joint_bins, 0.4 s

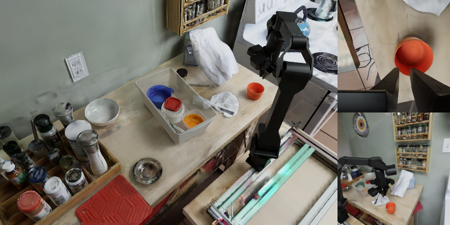R joints -50 99 88 -78 0 -128, 204 -244 153, 2 -2 -100, 98 -21 2, 11. Camera -147 556 815, 50 -43 -75, -64 -77 0

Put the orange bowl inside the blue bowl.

121 134 116 143 127 126 37
